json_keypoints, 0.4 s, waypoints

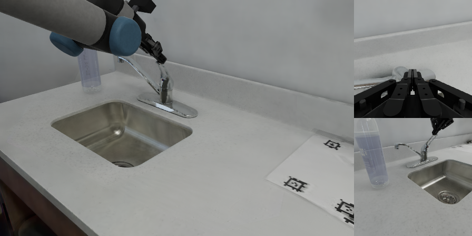R 737 79 181, 67 -20 -71, -28 -96 0, 1. Camera 80 -487 404, 71 55 -44, 61 -79 0
{"arm": {"points": [656.4, 102.8, 266.5, 739.9, 89.3, 180.7, 734.0, 68.9, 180.8]}}

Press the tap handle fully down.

{"arm": {"points": [640.3, 106.4, 260.1, 724.1, 91.9, 174.8, 718.4, 72.8, 174.8]}}
